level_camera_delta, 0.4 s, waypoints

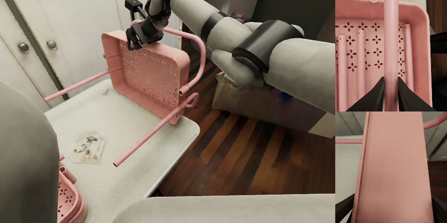R -115 258 612, -56 71 43, 64 4 77, 74. L -373 361 94, 48 87 13, 71 -29 -64, 16. Base. Camera 530, -1 71 71, 100 2 0

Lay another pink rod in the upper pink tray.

R497501503503499499459 L454542460506498509484 B500500500
